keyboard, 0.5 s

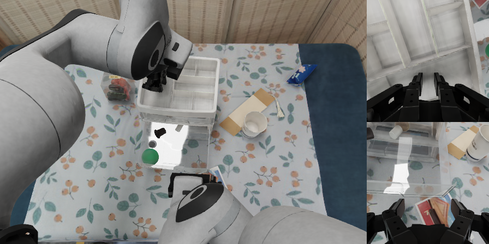R 32 781 152, 16 78 61, 99 -14 -8, 75. L -73 649 392, 2 100 0, -38 1 -92, 20. Camera 858, -1 92 39, 100 1 0

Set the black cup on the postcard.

R> r2 s2 x1
